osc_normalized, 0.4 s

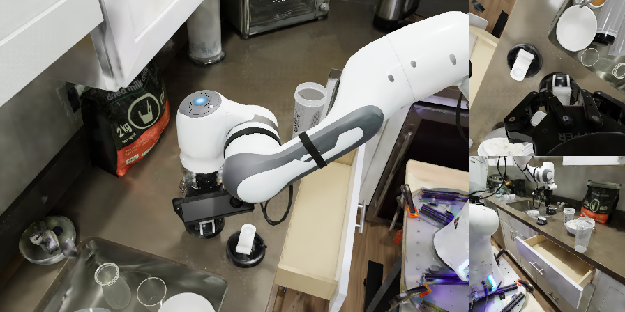R 624 252 108, 3 1 -100, 83 56 3, 44. Camera 402 688 836, 23 -65 -72, -94 -33 0

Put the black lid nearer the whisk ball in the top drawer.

[-0.301, -0.188, 0.043, -0.008, 0.006, 0.169, 0.92]
